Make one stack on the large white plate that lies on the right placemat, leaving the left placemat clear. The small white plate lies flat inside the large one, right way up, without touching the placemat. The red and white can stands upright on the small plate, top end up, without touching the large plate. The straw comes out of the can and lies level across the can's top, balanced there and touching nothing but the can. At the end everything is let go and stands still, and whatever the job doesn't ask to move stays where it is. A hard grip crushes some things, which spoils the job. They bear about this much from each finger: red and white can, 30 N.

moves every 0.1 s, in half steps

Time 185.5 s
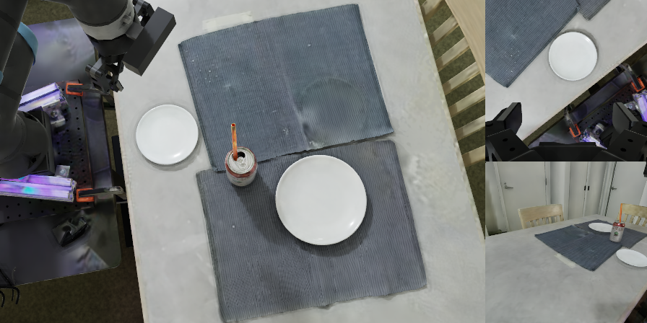C577 R455706340501600498450499414085

R500512494504498499460
R500524489509498497460
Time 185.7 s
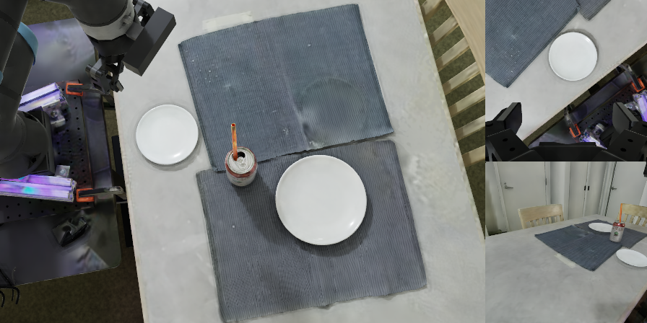C577 R456706339501600499450500414085

R498554474519494494460
R496582460529490490490
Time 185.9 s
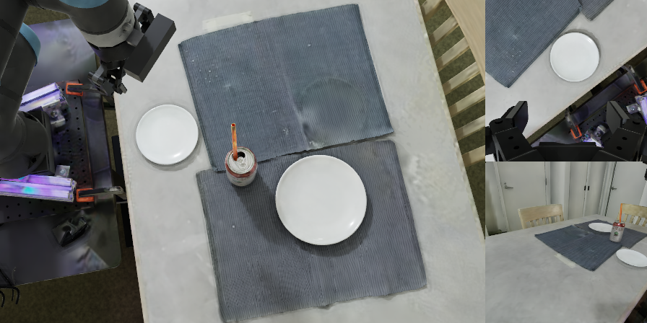C577 R456708338502600502451503413067

R494620443543484485460
R491650429553480481460
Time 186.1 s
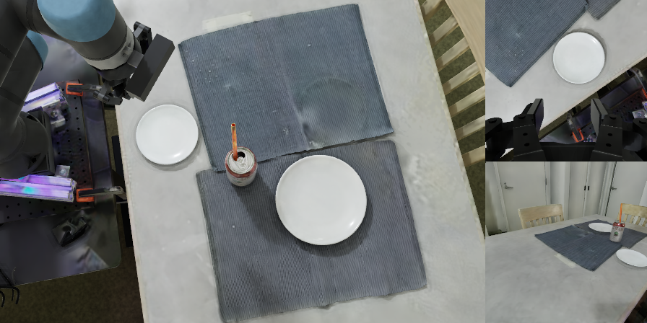C577 R455715335504599510453511412045

R492672418562478475474
R492686412566478474475
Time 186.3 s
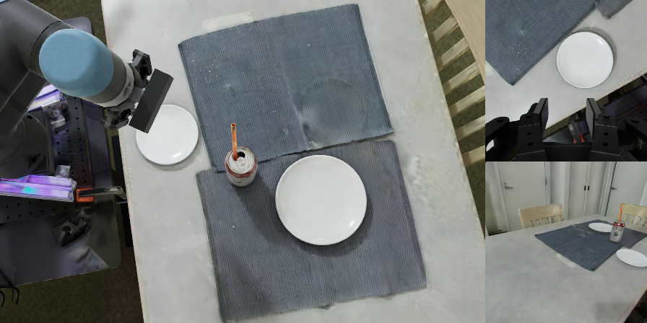C577 R455725330507597523458524412031

R491692408570478473483
R489696406572478472500
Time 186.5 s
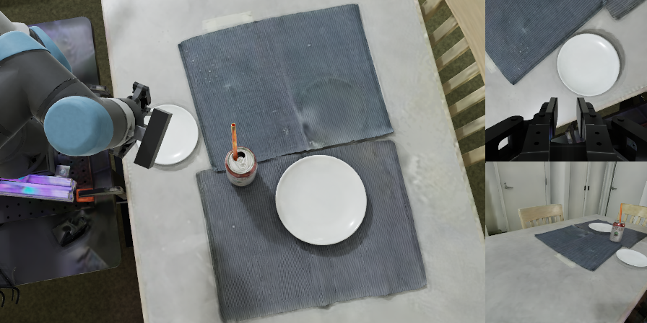C577 R455736324511592537464538415020

R489694406572478472500
R488694408572478472500
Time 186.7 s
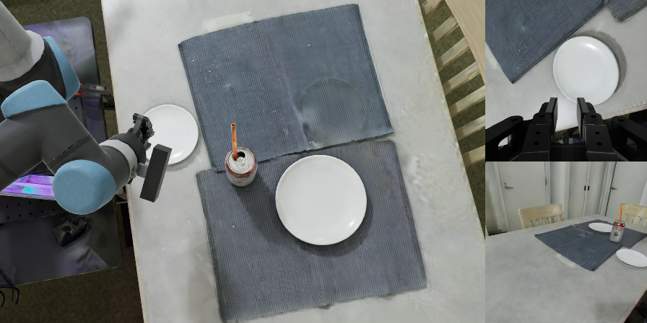C577 R454748318513585551471552420020

R487676419566480474500
R487660427559482475500
